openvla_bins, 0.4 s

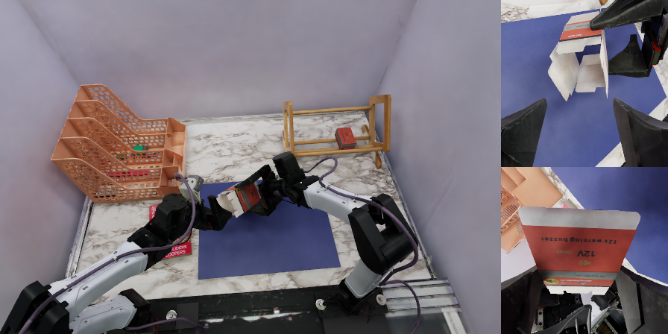R -15 96 921, -71 15 69, 40 89 22, 83. L -99 135 870, 57 -35 74, 80 3 -60, 79. Camera 934, -2 -56 -83

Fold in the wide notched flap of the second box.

128 128 129 128 127 130 202 128 128 129 127 128 125 231
